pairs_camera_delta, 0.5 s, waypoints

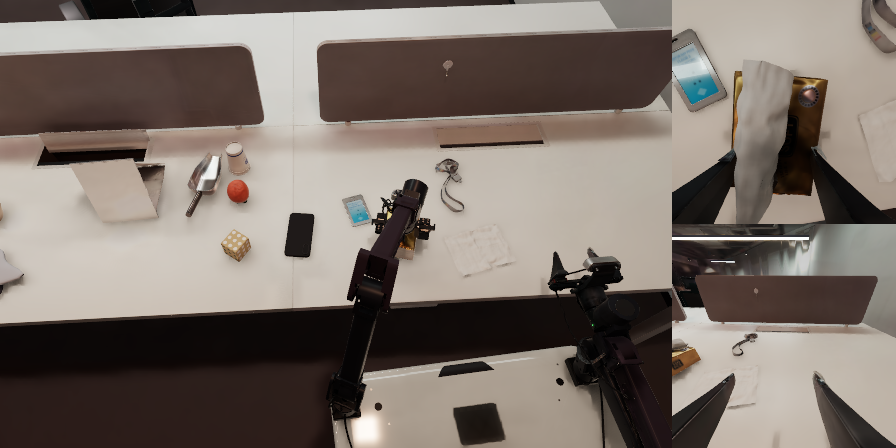R 603 80 1094, -10 -83 54, 100 -8 5, 88. L 189 21 1253, 7 23 97, 99 12 -10, 76. Camera 1149, 0 -53 -85

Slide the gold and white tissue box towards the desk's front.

R: position x=+0 y=+0 z=+0 | L: position x=-15 y=+35 z=-3 rotation rx=-6.3 ry=-3.1 rz=-1.7 grip=-1
